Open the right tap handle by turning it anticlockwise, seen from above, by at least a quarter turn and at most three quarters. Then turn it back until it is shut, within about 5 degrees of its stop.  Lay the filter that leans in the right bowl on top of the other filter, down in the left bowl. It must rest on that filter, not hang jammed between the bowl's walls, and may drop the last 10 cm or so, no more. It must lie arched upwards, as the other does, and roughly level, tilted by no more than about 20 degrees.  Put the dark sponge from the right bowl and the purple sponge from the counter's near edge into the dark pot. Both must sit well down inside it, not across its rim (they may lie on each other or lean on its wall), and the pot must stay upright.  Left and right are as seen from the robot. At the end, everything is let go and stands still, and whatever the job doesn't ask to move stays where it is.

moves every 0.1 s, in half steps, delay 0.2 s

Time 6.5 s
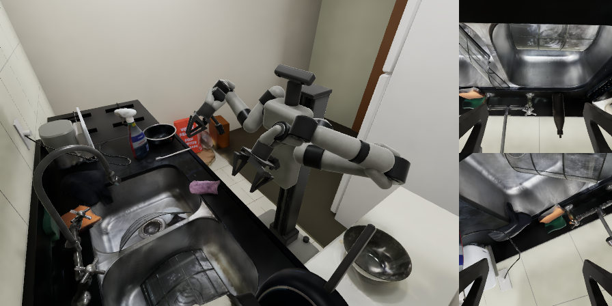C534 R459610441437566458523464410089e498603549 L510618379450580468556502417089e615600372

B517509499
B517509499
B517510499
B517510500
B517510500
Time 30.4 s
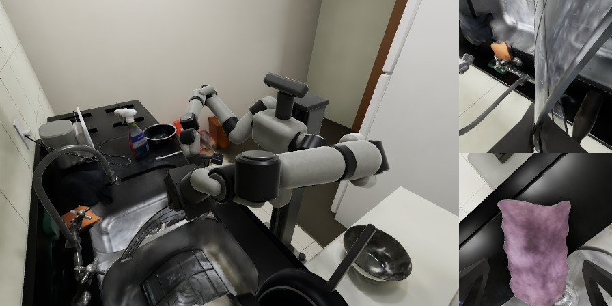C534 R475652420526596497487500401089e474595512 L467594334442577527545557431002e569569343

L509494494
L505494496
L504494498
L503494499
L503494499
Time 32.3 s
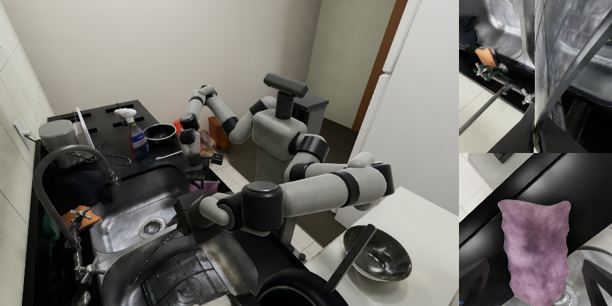C534 R475652420526596497487500401089e474595512 L470611331443578525545556430002e574580338

L497562505505500503498
L498562503
L497564505505498503498
L497556505505498503498
L498554506505500503498
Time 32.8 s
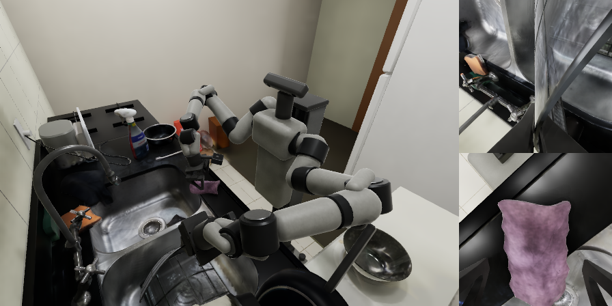C534 R475652420526596497487500401089e474595512 L470628330442577526545558431002e576589336

L495550504504500505498e501508498
L496546507e498498499
L499542504
L493524503502500504498
L494530506
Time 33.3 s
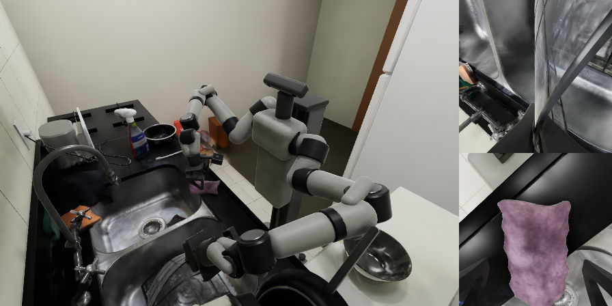C534 R475652420526596497487500401089e474595512 L471642331441576529545560434002e577593336

L498534499497500498538
L502532497490502493538e490478501
L503530495487502491540e490472501
L502522494485502493525
L498514492486500496528
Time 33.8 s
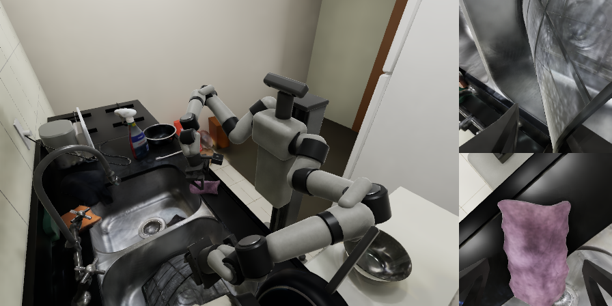C534 R475652419526596497487500401089e474595512 L472648329442577527546558432031e577594336

L504526491485500493520
L505534492485500493519e490486501
L505538489485500493511e487484501
L505538492485502490515
L502534489485502493510
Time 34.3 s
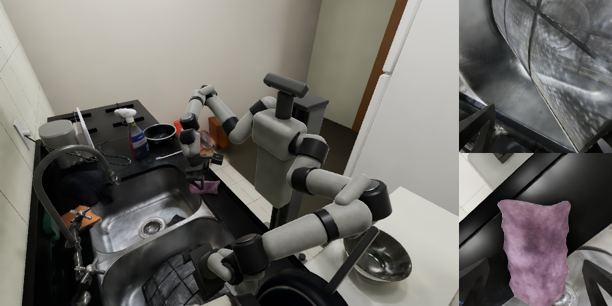C534 R475652419526596497487500401089e474595512 L474655326447583517549546426075e576591336

L504538491487502491506
L507540490488500492500
L505530496493500496500
L507528497496500495500e490490501
L505528496493500496500e484486502
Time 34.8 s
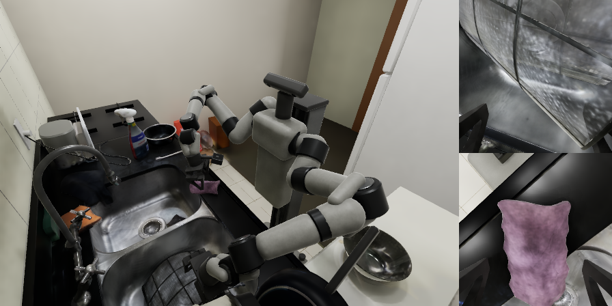C534 R475652419526596497487500401089e474595512 L475663322454588507551533421089e573589336

L504524498493502496500
L494506501
L494504498496502499500
L496508499
L497512498496500499500
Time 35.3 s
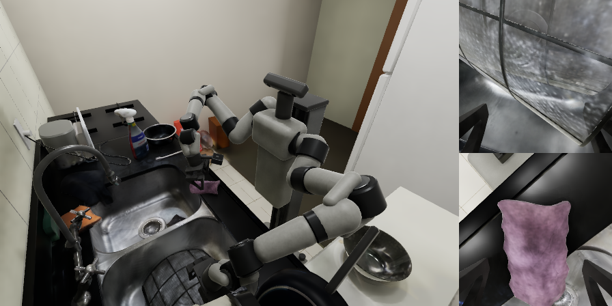C534 R475652419526596497487500401089e474595512 L478670321459591503553527420089e571588336

L498514496494500498500e489490502
L498514496494500498500e486486503
L501514503
L494500506
L494500506
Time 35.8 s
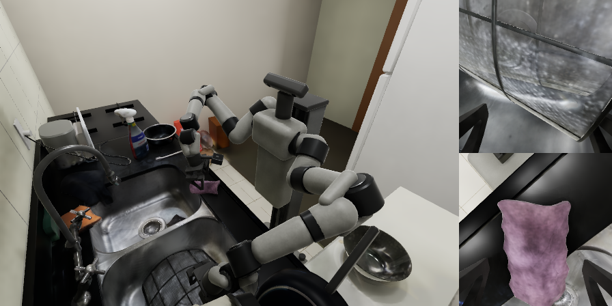C534 R475652419526596497487500401089e474595512 L478673319460592499554523419089e569587336

L496500507
L496500507
L496500507
L497502505
L498500503
hold
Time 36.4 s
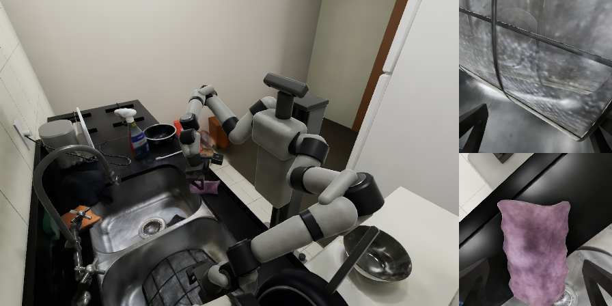C534 R475652419526596497488500401089e474595512 L478672319460592499554522419089e569587336

hold
L506490499
L512480493502502501500
L514452497
L516434498
L507416514
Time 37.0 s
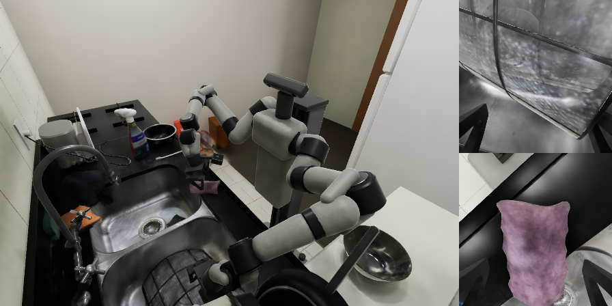C534 R475652419526596497488500401089e474595511 L479670320459591500553523418089e571586336

L503412521
L500408536
L498406539
L496404546
L498404544
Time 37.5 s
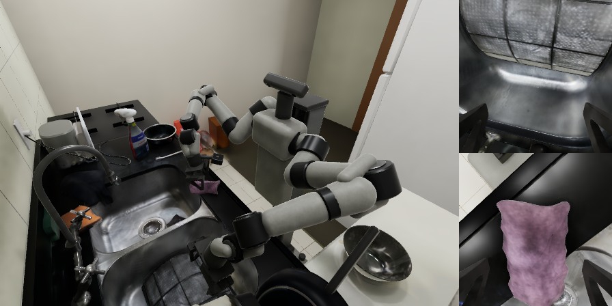C534 R475652419526596497488500401089e474595511 L480650327459591500553524418089e577578339

L498404547
L496404546e512460522
L501442524e508480513
L501478506
L503500495
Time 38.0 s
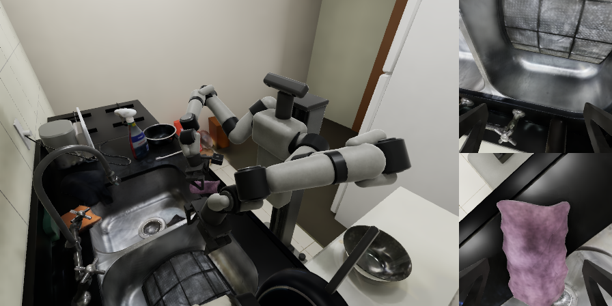C534 R475652419526596497488500401089e474595511 L478627339458591500553525419089e580567343

L505504496
L505504496
L505504496
L503504495
L502502497
hold
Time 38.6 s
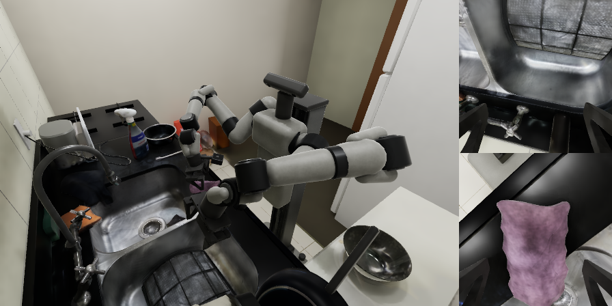C534 R475652419526596497488500401089e474595511 L478625339458591500552524418089e580566344

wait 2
R502506501
R503512499500502500500
R503514499
R503514499
R504516501
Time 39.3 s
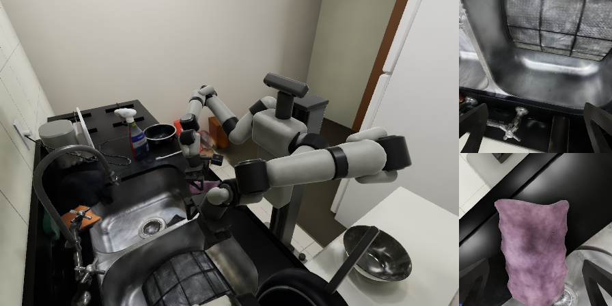C534 R475653419526596496487499401089e474595511 L478626339459591500553524418089e580566344

R503516502
R503518502
R504518501
R504516501
R503516502
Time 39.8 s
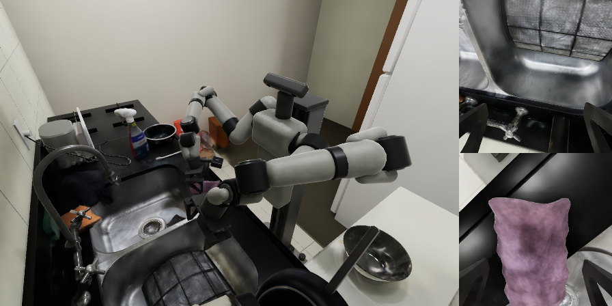C534 R475656419525597495486499401089e473596511 L478626339459591500553524418089e580566344

R503518502
R504516501
R504516501
R503518502
R503518502
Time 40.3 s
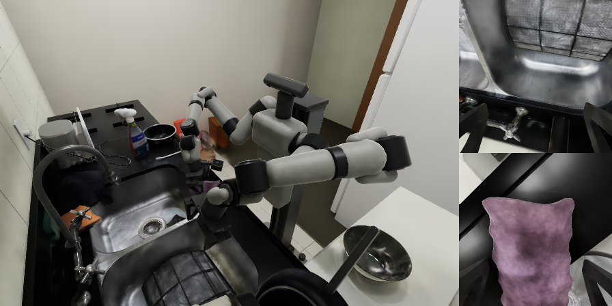C534 R475659419525597496486499401089e473597511 L478626339459591500553524418089e580566344

R504516501
R504518501
R500500500
hold
R502500501
hold
R502500501500500500495
R502500501500500500495
R502500501500500500490
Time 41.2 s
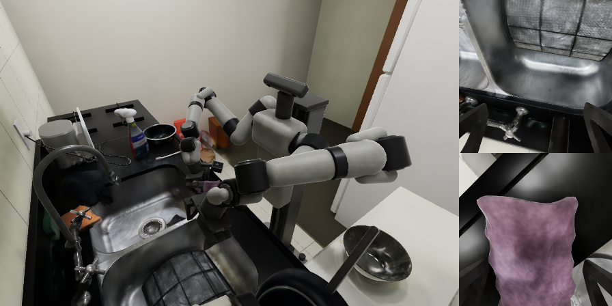C534 R474661419525597496486499401089e473597511 L478626339459591500553524418089e580566344

R502500501500500500490
R502500501500500500490
R502502501500500500490
R503502499500500500490
R501500498500500500490
